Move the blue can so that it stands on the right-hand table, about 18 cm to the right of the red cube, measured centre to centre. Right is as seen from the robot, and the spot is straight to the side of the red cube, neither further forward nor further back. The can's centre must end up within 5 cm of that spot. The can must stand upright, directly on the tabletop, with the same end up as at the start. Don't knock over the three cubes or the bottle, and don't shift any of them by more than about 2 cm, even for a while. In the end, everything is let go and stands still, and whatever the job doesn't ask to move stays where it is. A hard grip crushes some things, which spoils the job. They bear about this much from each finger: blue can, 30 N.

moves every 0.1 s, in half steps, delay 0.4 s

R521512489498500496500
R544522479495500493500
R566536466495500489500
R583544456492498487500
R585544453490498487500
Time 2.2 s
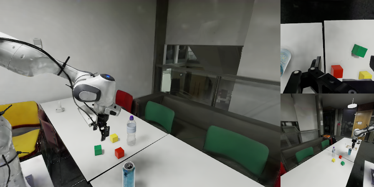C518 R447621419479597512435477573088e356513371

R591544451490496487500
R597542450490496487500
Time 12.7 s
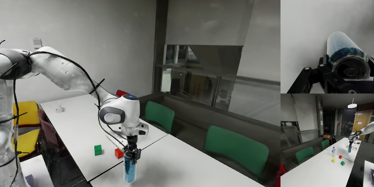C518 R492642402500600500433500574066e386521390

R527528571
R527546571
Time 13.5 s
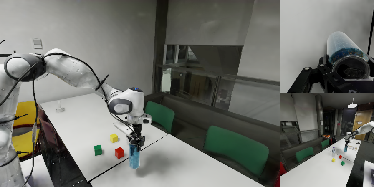C518 R496642422499600499432500573066e391526398

R517536526505502495500
R515530522505502495500
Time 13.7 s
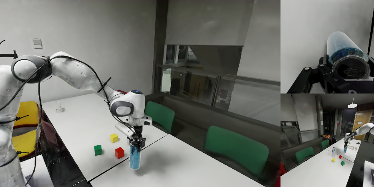C518 R497647425498600498432500573066e394528401

R513526521506502497500
R512518519506502497500
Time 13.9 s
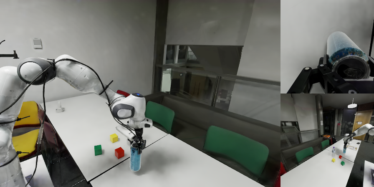C518 R498651427498600498432500573066e396530403

R512516517506502497500
R512516515505502495500
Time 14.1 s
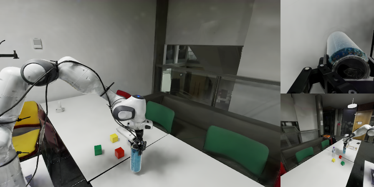C518 R499654428498600498432501573066e398532404

R510516513507502495500
R510518513507502495500
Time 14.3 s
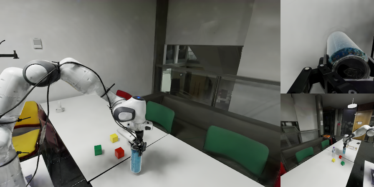C518 R499656428498600497432501573066e398532405

R507518511508502497500
R507512511506502497500
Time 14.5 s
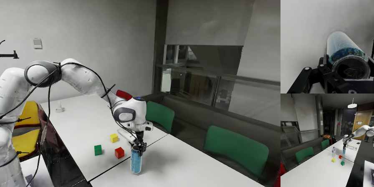C518 R499657429498600497431501573066e399533405

R507508509506502497500
R507504511507502495500
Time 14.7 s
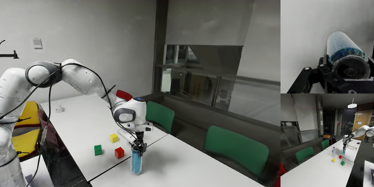C518 R499658429498600497432501573066e399534406

R507502511507502495500
R507502511507502495500
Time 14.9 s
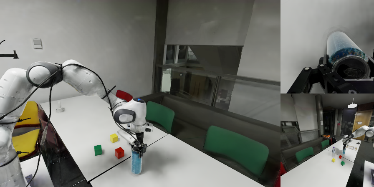C518 R499659429498600497432501573066e400534406

R505502509508502497500
R503502508506500497500
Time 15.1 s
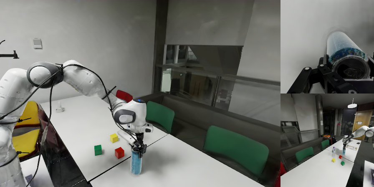C518 R499659429498600497432501573066e400534406

hold
hold
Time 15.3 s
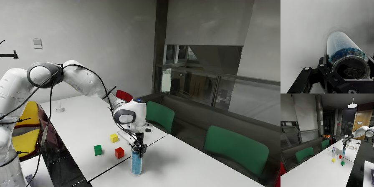C518 R500659429498600497432501573066e400534406

R498502496
R496500497
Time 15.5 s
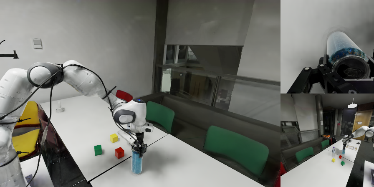C518 R500659430499600499432500574066e400534406

R496500497
R496498498
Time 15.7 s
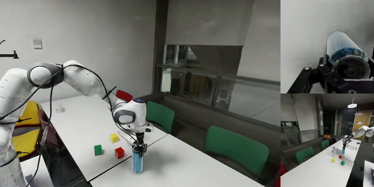C518 R501659431500600500433500574066e400534406

R496498498
R496498498
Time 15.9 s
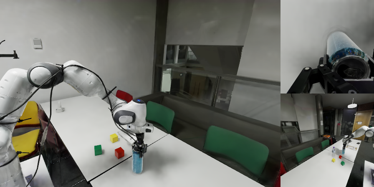C518 R501660431500600500433500574066e400534406

R496498498
R496498498
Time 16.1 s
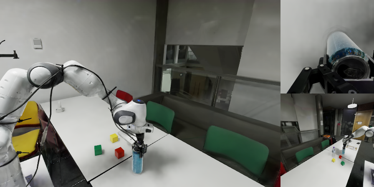C518 R501660431500600500432500574066e401534406

R496498498
hold
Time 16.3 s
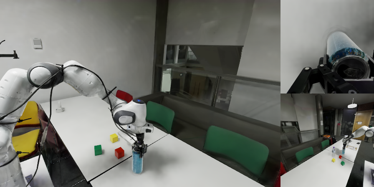C518 R501660431500600500432500573066e401534406

hold
hold
hold
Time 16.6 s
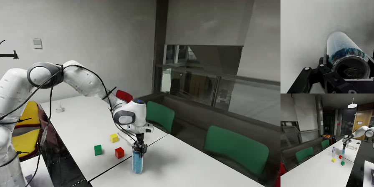C518 R501660430500600500432500573066e400534406

hold
hold
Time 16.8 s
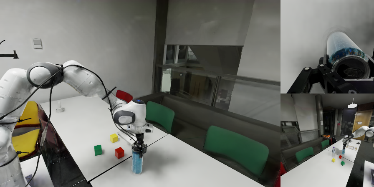C518 R500660430500600500432500573066e400534406

R502498502500500500522
R502498502500500500522
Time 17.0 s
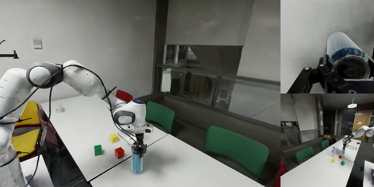C518 R500660430500600500432500573066e400534406

R502498502500500500520
R502498502500500500511
R502484502
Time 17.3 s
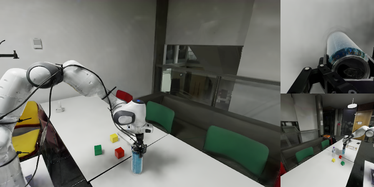C518 R500660430500600500432500573067e400534406

R500472502
R500442500
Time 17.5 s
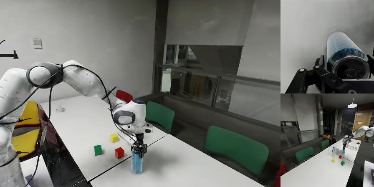C518 R500660430500600500432500573081e400534406

R498416498
R496388497
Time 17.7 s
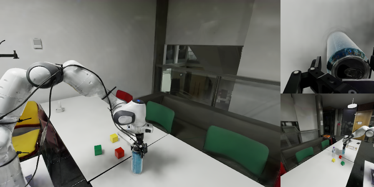C518 R500659430500600500432500573088e400534405

R497370492
R499402490494502503500
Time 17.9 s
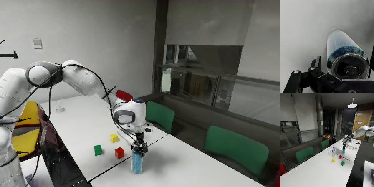C518 R501658431501600501432500573088e399533405

R499442490492504503500
R499480490492504503500
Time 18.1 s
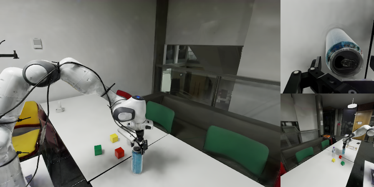C518 R500652431501600502432499573088e398531403

R501502492490504503500
R503510492490504501500
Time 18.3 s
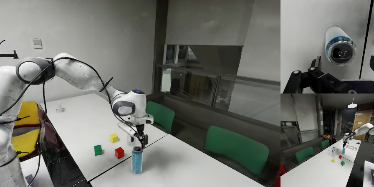C518 R500643432501600504431498572088e395528401

R505508491490504501500
R505508493492504501500
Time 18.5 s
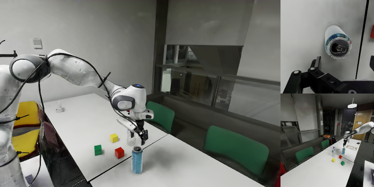C518 R500637432501600504431497572088e392527399

R506504497494504501500
R508500499
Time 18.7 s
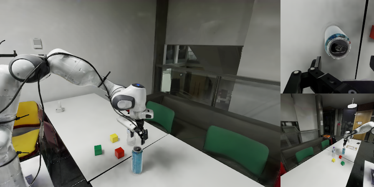C518 R500637431500600504431497572088e392526399

R508498501
R506498501
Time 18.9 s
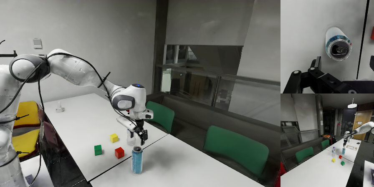C518 R499638431500600502431498573088e392527400

hold
hold
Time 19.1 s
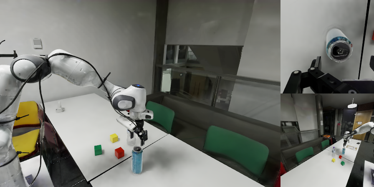C518 R499638430500600501432499573088e393527400

hold
hold
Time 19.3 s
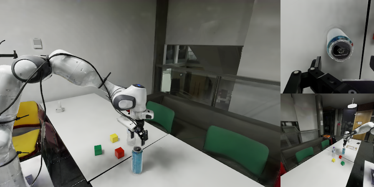C518 R500638430500600500432500574088e393527401

hold
hold
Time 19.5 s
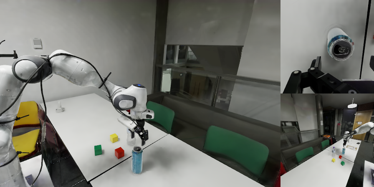C518 R500638430500600500432500574088e393527401

hold
hold
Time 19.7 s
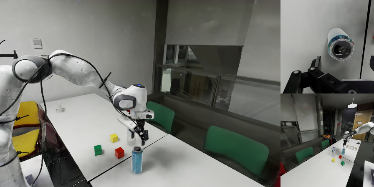C518 R500638430500600500432500574088e393528401

hold
hold
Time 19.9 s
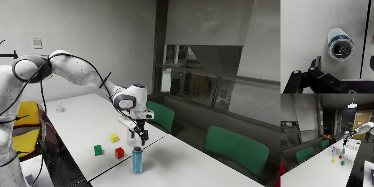C518 R500638430500600500432500574088e393528401

hold
hold
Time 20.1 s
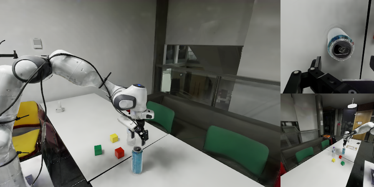C518 R500638430500600500432500574088e393528401

hold
hold
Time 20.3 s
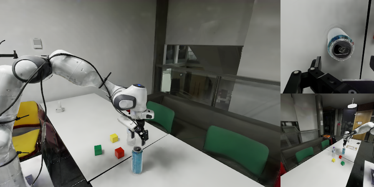C518 R500638430500600500432500574088e393528401

done
